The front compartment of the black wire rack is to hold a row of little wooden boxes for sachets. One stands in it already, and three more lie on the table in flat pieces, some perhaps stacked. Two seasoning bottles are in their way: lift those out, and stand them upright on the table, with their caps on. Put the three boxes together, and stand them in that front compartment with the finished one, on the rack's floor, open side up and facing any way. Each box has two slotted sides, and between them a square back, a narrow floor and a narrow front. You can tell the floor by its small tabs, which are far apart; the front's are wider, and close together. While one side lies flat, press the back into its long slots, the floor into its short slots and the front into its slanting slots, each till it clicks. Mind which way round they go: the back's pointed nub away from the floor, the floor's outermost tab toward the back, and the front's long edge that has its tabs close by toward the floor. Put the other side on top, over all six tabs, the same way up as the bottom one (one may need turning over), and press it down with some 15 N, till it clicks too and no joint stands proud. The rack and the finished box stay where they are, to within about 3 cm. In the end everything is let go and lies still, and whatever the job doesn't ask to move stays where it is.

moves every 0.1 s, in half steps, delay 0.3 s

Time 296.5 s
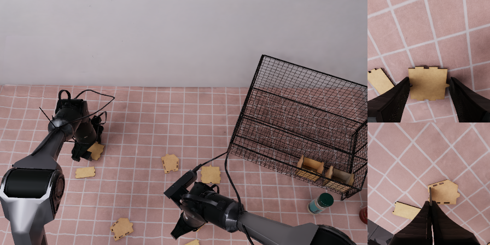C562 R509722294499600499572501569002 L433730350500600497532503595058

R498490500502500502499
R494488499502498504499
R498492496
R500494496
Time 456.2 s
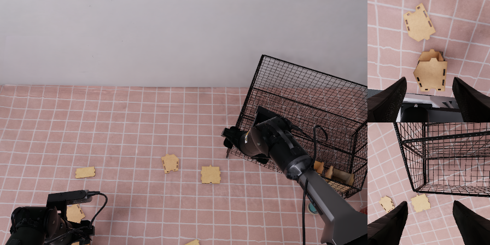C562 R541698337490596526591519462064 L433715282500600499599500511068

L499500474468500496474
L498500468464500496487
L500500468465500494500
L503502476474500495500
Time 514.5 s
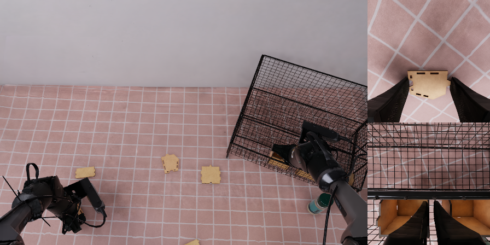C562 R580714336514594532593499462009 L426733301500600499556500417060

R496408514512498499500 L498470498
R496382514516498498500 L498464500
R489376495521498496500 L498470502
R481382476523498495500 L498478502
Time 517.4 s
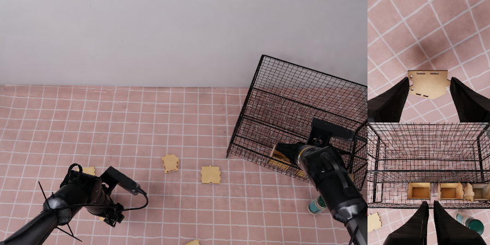C562 R576688329518588544593500462009 L456722302500600501589500454060

L640510493496402502490
L640514493496398502490
L640520493498392500490
L640524493498390500490
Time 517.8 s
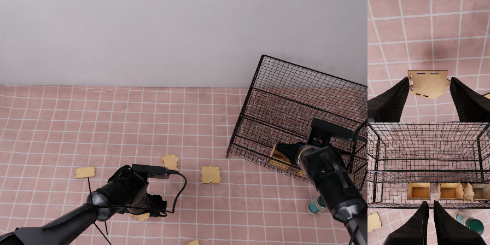C562 R576688329518588544593500462009 L480721301500600499600500502060

L620534492498402500490
L599542494498416500490
L557548495500448500490
L527552497500472500490
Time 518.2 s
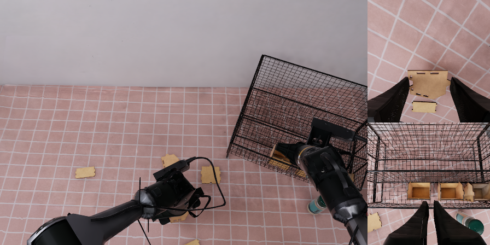C562 R576688329518588544593500462009 L504724301501600500581499558060

L508542499500490500490
L504534502
L500524500
L498518500
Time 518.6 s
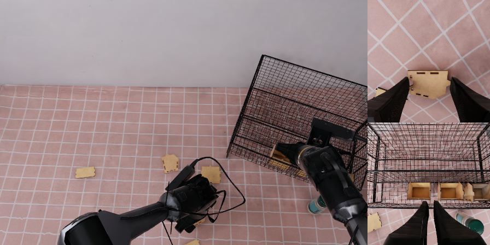C562 R576688329518588544593500462009 L511729299501600500567500575060

L496516498
L496514498
L496514498
L496514498
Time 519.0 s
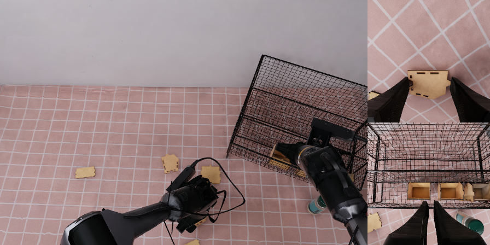C562 R576688329518588544593500462009 L511731300501600500566499575060

L498512500
L498508500
hold
hold
L500502500
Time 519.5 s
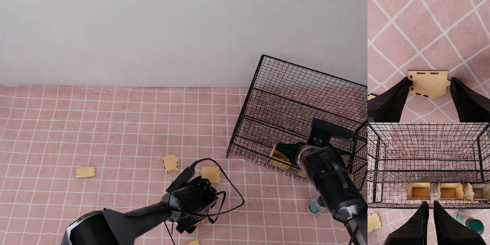C562 R576688329518588544593500462009 L511733300501600500566500575060

L498500500
L498498502500498500516
L498498502498498500516
L496496500498498502511
L494494497
L494478499
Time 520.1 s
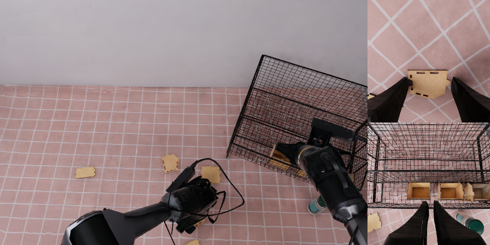C562 R576688329518588544593500462009 L512732300502600500566499575073

L494464497500502502500
L493456491500520502500
L497452488502540500500
L497462475502574502477
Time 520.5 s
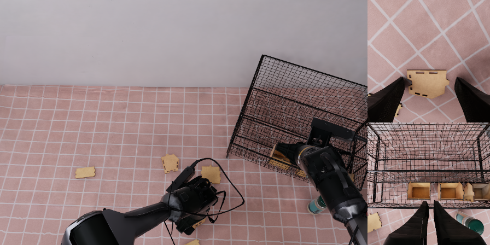C562 R576688329518588544593500462009 L511732300501600500566500575074

L496476465502598502477
L493486455500614502488
L493490455500620502500
L499490456500620500500
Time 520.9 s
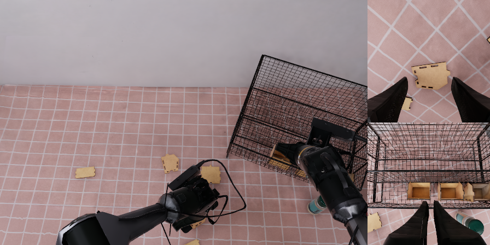C562 R576688329518588544593500462009 L510728298501600500582500558058

L504490454502620496500
L504490452502622496500
L504490450501626494500
L506490452501624494500
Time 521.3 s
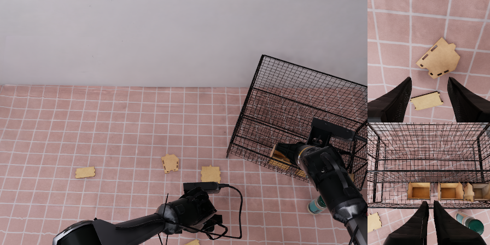C562 R576688329518588544593500462009 L508729290496600498599503487052

L506490454501622494500
L507490463503600494500
L506490468501580494500
L508488481501546494500
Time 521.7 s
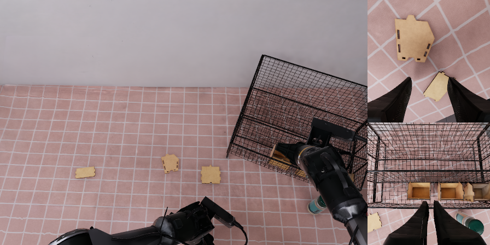C562 R576688329518588544593500462009 L507729282497600499568502427052

L507486489501524494500
L509486493501508494500
L509486495
L508486497
